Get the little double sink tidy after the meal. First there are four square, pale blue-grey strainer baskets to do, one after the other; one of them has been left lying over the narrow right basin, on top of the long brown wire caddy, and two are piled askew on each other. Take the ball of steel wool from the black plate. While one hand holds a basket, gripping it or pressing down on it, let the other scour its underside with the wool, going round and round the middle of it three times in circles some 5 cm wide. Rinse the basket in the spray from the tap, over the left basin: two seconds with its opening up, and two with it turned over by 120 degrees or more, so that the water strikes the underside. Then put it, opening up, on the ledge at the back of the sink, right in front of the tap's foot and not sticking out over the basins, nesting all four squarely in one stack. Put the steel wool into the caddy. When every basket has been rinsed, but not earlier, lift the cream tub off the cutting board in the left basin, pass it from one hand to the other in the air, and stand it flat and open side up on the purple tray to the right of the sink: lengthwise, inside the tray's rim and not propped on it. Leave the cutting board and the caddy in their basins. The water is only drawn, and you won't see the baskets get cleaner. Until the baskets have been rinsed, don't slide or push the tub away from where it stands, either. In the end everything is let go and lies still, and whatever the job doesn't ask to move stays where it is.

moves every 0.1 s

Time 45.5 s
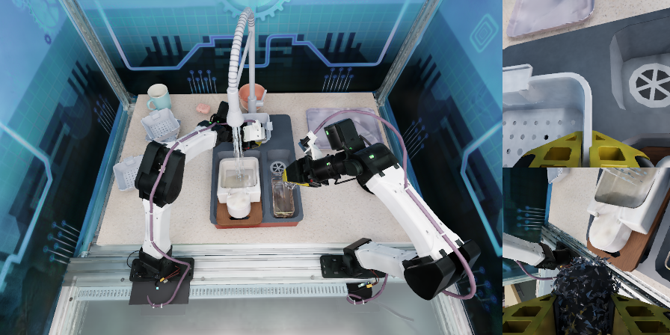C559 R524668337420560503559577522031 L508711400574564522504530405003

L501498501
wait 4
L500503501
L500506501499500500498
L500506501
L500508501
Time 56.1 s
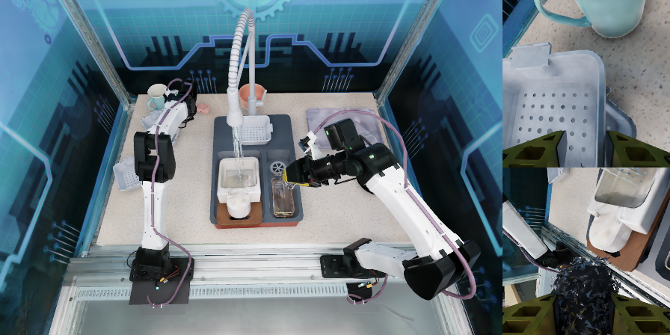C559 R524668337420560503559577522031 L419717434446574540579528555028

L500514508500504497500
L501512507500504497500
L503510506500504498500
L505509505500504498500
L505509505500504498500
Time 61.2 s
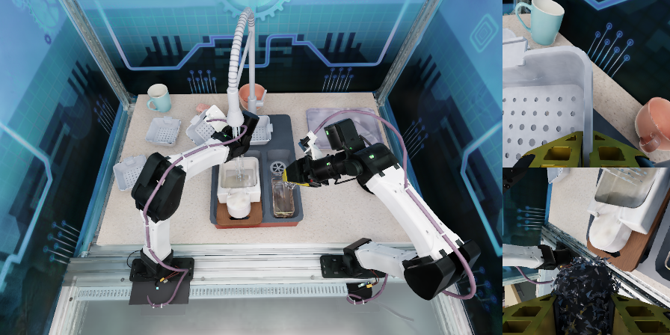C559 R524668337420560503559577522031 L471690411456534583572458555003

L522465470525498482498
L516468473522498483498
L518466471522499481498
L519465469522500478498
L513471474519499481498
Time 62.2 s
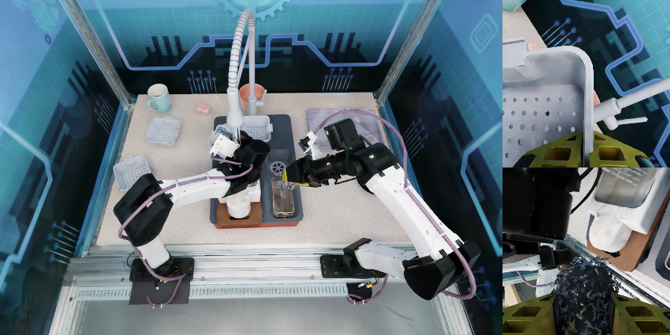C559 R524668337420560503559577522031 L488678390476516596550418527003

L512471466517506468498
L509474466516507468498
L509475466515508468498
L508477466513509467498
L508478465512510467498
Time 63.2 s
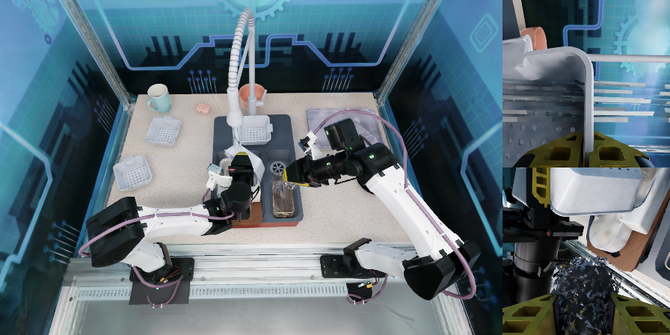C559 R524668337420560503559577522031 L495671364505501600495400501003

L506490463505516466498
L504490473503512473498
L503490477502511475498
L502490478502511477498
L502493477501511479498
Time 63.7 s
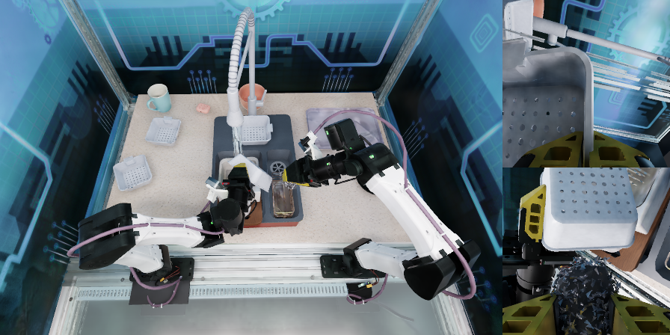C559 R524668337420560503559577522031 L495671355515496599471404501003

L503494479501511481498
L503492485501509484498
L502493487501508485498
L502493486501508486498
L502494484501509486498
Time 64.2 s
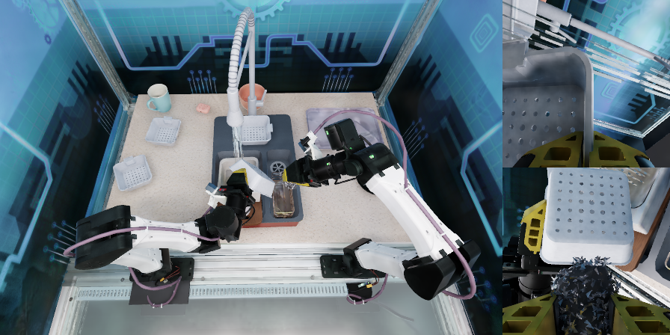C559 R524668337420560503559577522031 L495672351520495598460408503003

L501494484501509486498
L501493486501508487498
L501493489501507489498
L502492490501507490498
L501493492501506491498
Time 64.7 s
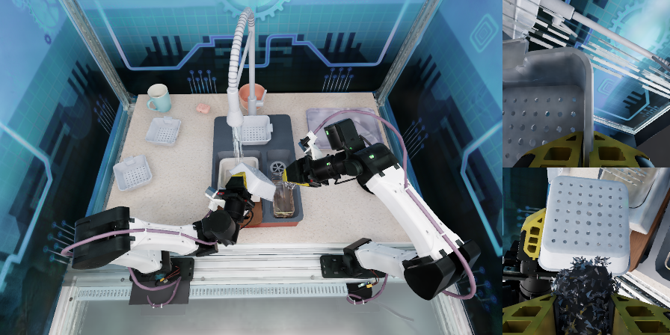C559 R524668337420560503559577522031 L495672349522494597455411504003

L502493492501506492498
L502494492501506493498
L502494492501506494498
L502494494501505495498
L502495497501503496498
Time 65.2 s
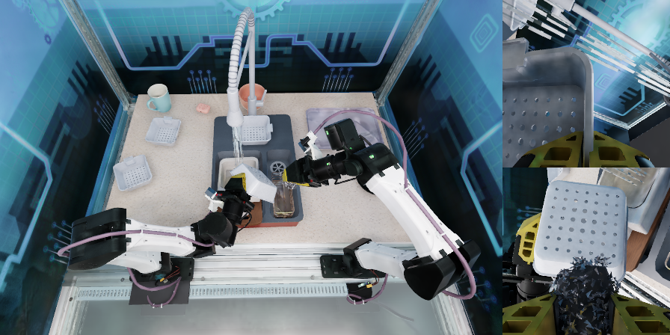C559 R524668337420560503559577522031 L495670347526492596450414506003

L502498498
hold
L501502500
L500502501
L500503501
L500503501
L500502501
L500502501
hold
L500502501
R492505505 L500502501
R483509510 L500502501
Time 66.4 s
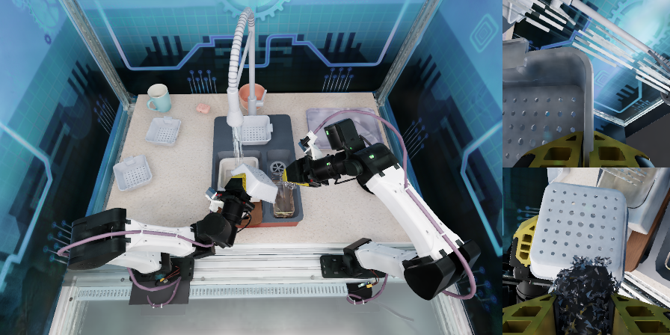C559 R524668337420560503559578522031 L495669347527491596448415506003

R474519517500500501490
R469529523500500501490
R475528522
R480528525502502501490
R484528526503502501490
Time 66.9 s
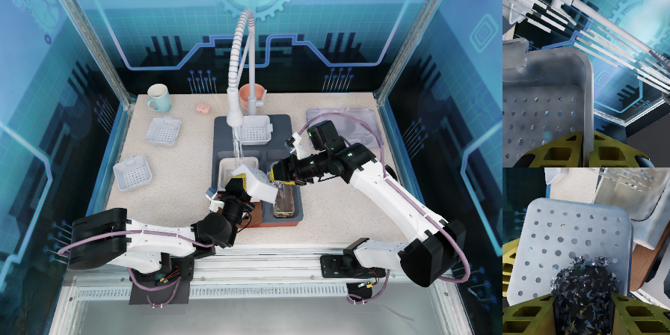C559 R515676343419559501558579521031 L496670347527491596449414506003

R482524529503502501490
R480519530
R473505526 L500498500
R468493521 L500497500
R467475505 L500496500
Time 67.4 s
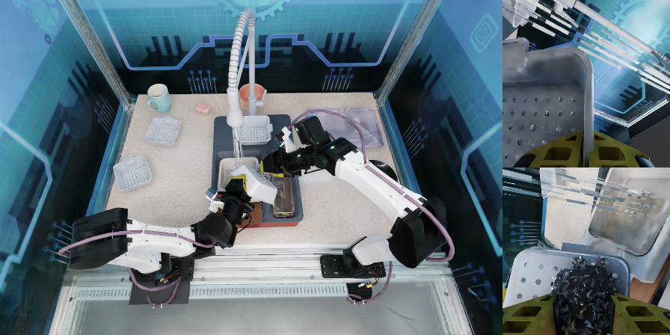C559 R508680352419559503558578521031 L496671347527492596450413506003

R470465490 L500496500
R485470478 L500496500
R500480471 L501496500
R515494469497501498490 L501496500
R522503470497500498490 L501496500
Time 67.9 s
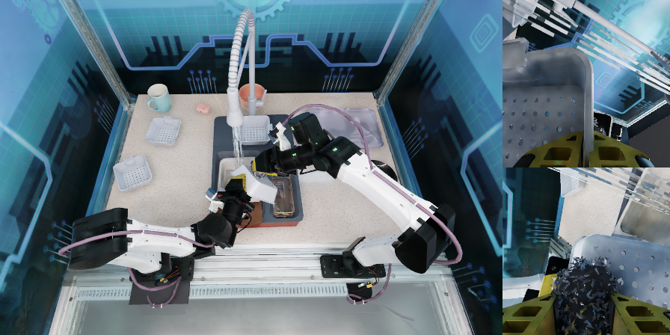C559 R504669345418556504556579525031 L495671347527491596450414506003

R528522483497501497490 L501497500
R529535493496500496490 L501497500
R521532498497499497490 L501497500
R510528507498498498490 L501498500
R501524513500496500490 L501498500
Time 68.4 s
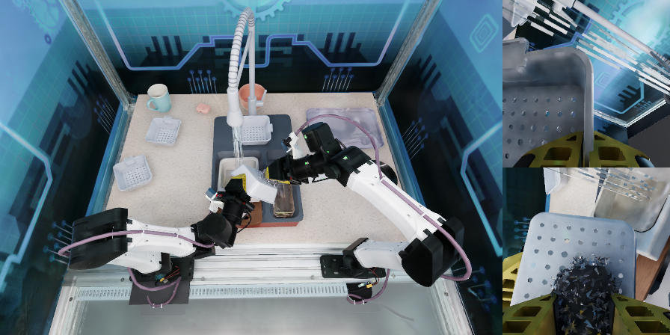C559 R513677344419559505559578520031 L495670347527491596449414506003

R493521519500496500490 L501498500
R486519524501497500490 L501498500
R475504520501497500490
R467489516502496501490 L500498500
R466473502503497502490 L500497500
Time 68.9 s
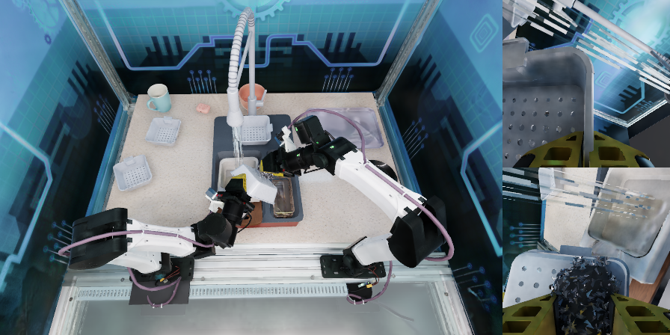C559 R508680352420560504559578520031 L496670347527491596450414506003

R470465487502498501490 L500498500
R486471476 L500498500
R499479469
R514493467497500498490
R521503468497500498490
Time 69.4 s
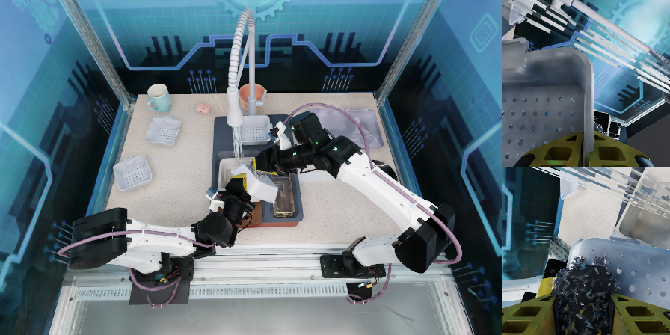C559 R505668346418556506556579525031 L496669347527491596449414506003

R527523480496500497490
R530537491495500496490 L499502500
R521537496494499496490 L499502500
R510533505496497497490 L499502500
R501527511499495499490 L499502499
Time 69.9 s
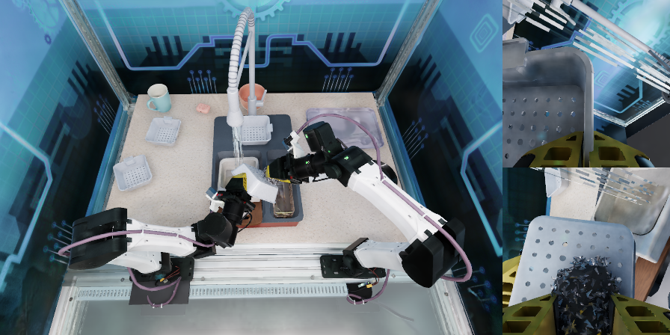C559 R513676345419559507559578520031 L496669347527491596449414506003

R492524517499495500490 L499502499
R485522522499496499490 L499502500
R475507518500496500490 L499502500
R467492515501496501490
R466474499502496501490
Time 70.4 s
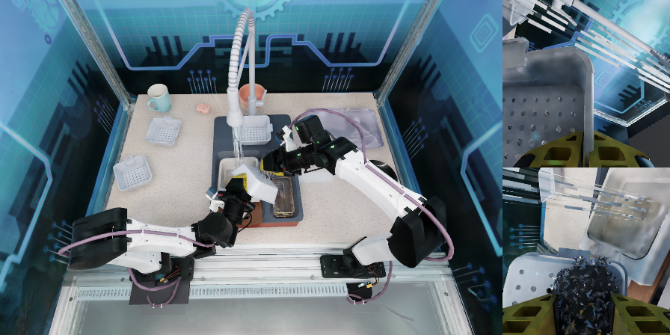C559 R508680353420560505559578520031 L496670347527491596450414506003

R469465485502497501490
R485471473
R500482467497500499490
R515496466495500498490
R522505467495500497490
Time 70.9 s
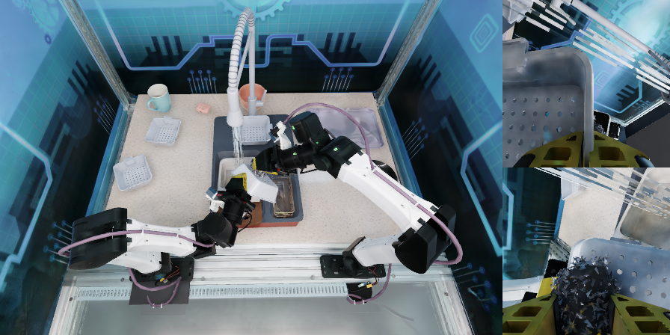C559 R505668346418556506556579525031 L496669347527491596448415506003

R527524480495500497490 L499502500
R529538490495500496490 L499503500
R522536496495499496490
R510531505497497498490
R500525512499495500490
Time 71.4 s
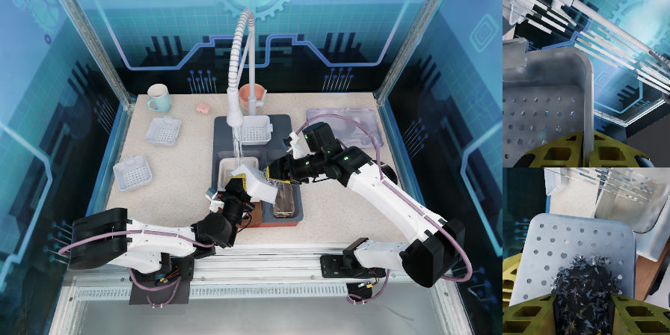C559 R513677345419559506559578520031 L496670347527491596449414506003

R492523519499496500490
R485521523500496500490
R486512515501496500490
R478497512502496501490
R471484511502497502490 L501497500
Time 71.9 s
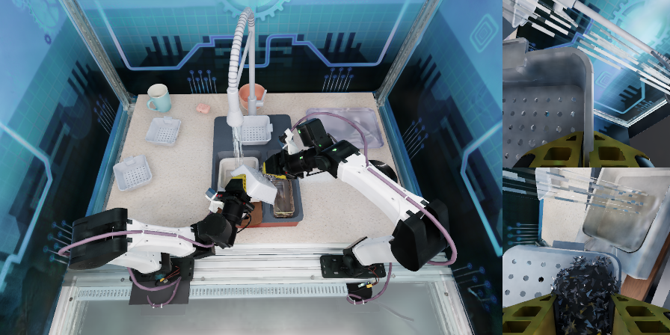C559 R510682352420560504559578519031 L495671347527492596450414506003

R470481508502497502490 L501497500
R475483504 L501497500
R485491501 L501497501
R490497501 L501497501
R494501502 L501497500
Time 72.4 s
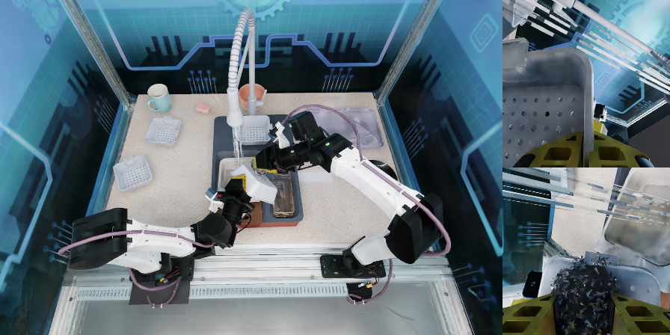C559 R504676352418558503557579522031 L495671347527491596450414506003

R494502502 L501497500
R494502502 L501497500
R494502502 L501497500
R495502502 L501498500
R496502501 L501498500
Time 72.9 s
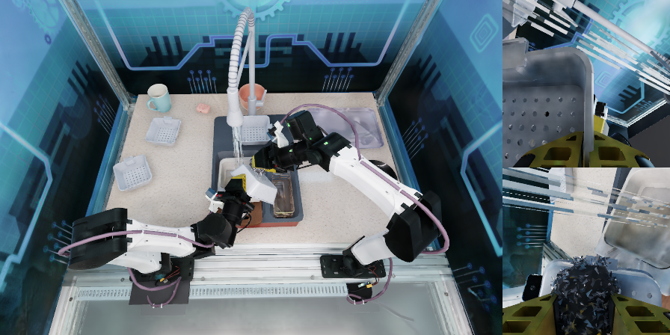C559 R503677353419559504558579521031 L495671347527491596450414506003

R497502499 L501498501
R498501499 L501498500
R499501499 L501498500
R499501498 L501498500
R499502498 L501498500
R499502498 L501498500
R500502498 L502499500
R500502498
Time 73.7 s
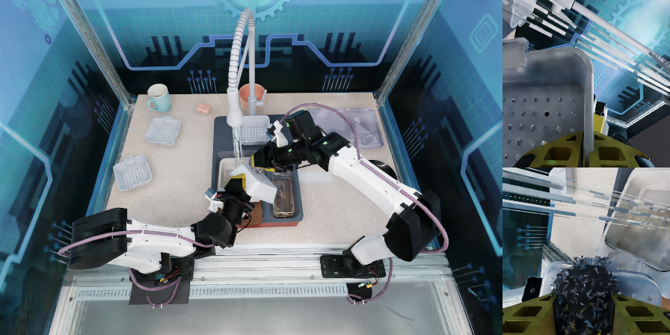C559 R503676354419559504558579522031 L495670347526491596449414506003

R500502498
R500502498 L502499499
R504499501 L502499499
R508495503
R519488501 L500499501
R530483497499499499490 L499500503
R538482484 L493503511501500500498
R542480475501499499490 L486507519501498501498
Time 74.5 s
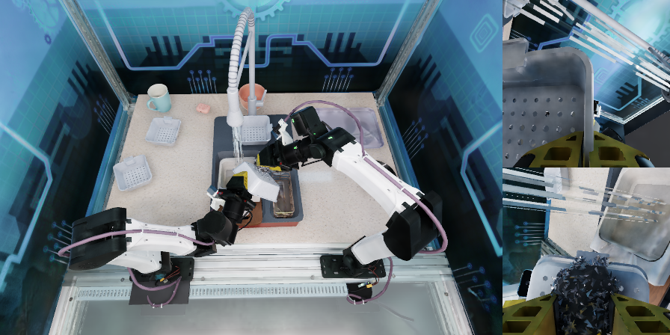C559 R508675353420561501560578520031 L496668348528489595447415505003

R534479476 L484509517501497501498
R533481472503500501490 L479512520501497501498
R535489470 L474515524501497501498
R531495476 L475518521500497503498
R528496477500501499490 L473520518500497503498
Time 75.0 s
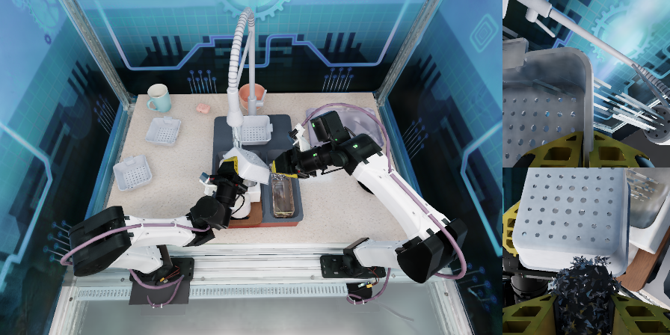C559 R518669344420560502559578522031 L489666359522484596445417499003

R523497481 L476520514500499503498
R522499483 L475521514500499503498
R519498486 L478520510499498503498
R515497490 L482519505499499503498
R513498493 L483520503498499503498
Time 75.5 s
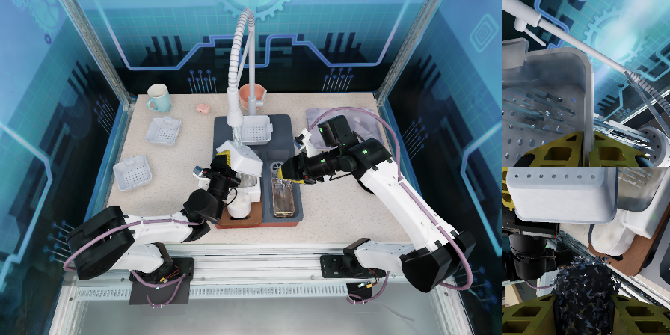C559 R521668339421561501560577522031 L484666365522481596444417496003

R512499495 L481521504498499503498
R512499496 L481521504498498503498
R511497496 L483520502498498503498
R511497496 L484519501498498502498
R510497496 L485520500497498503498
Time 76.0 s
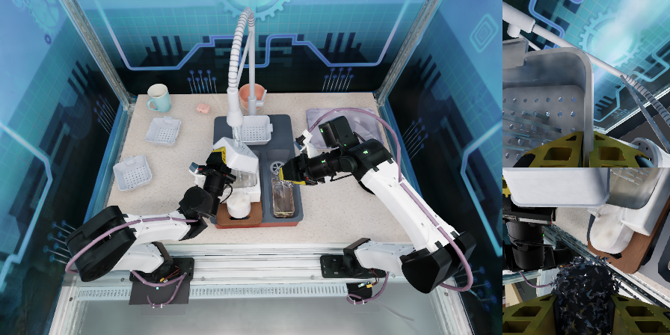C559 R522669338421561501560577521031 L480666367521479595444417494003

R510497497 L485521500497498503498
R508497497 L485522500496497503498
R504499498 L486522499496497503498
R502501499 L487521498496497503498
L488521497496498503498
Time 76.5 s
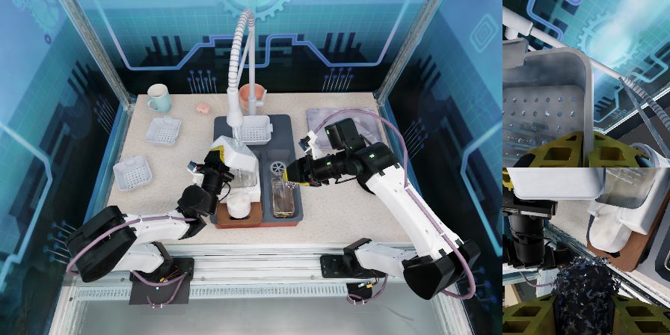C559 R524668337420560503559577522031 L479666368521478595444417494003

L488521497496498503498
L488521497496497503498
L488521496496497503498
L490518497496497502498
L492510499498497501498
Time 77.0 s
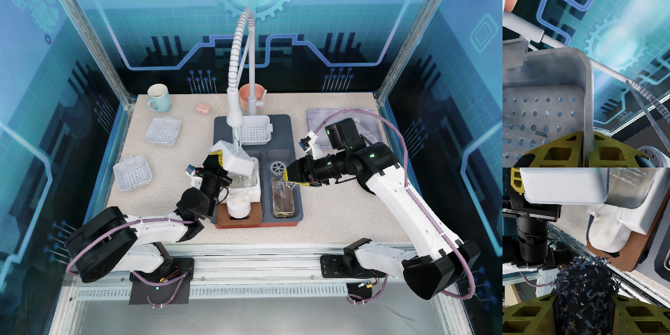C559 R524668337420560503559577522031 L478670367522482596446416496003

L494504500499497500498
L495502501
L496502501
L497501500
hold
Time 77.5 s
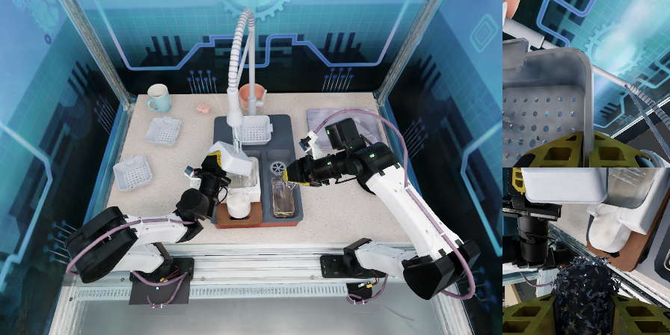C559 R524668337420560503559577522031 L476671367520482596446416495003

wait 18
L501500500
L501500501500500502498
L503498501500500507498
L506497502500501513498
L510496502499501521498
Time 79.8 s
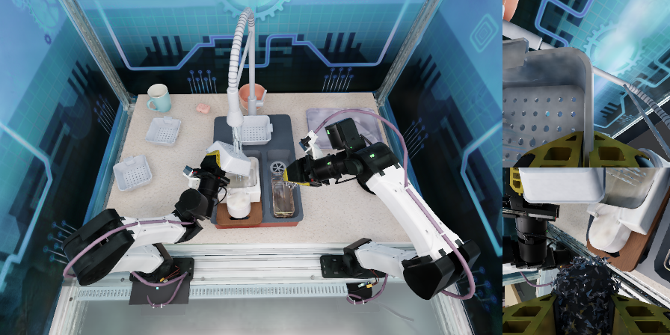C559 R524668338420560503559577522031 L476670367520482596450414494003

L514497504499502527498
L518497506499503531498
L521498506499504533498
L521500506498505535498
L521501505498505535498
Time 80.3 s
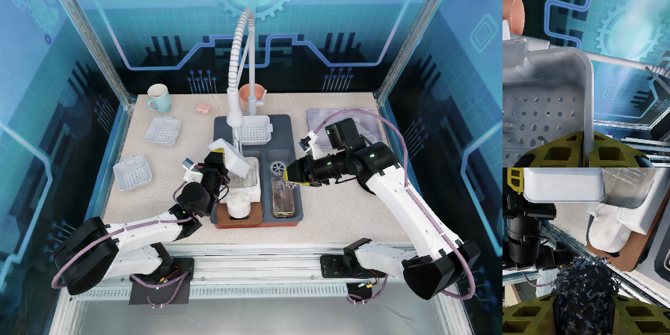C559 R524668338420560503559577522031 L480669368526490596478402495003

L520501505499506535498
L520503505499506535498
L520504504499507535498
L520503503500508534498
L519502502501508534498
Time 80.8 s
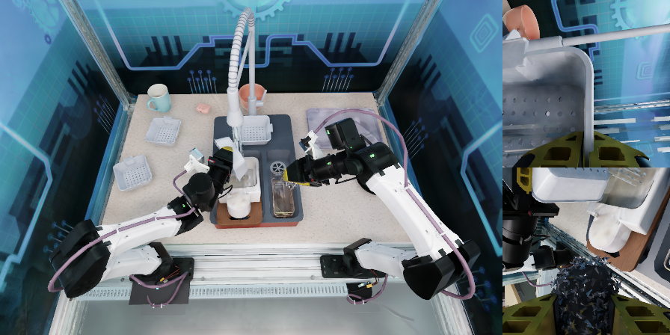C559 R524668338420560503559577522031 L486670369534502594515401496003

L519502502501509533498
L519502502501509533498
L519503501501510533498
L519507501501510533498
L518510501501511533498
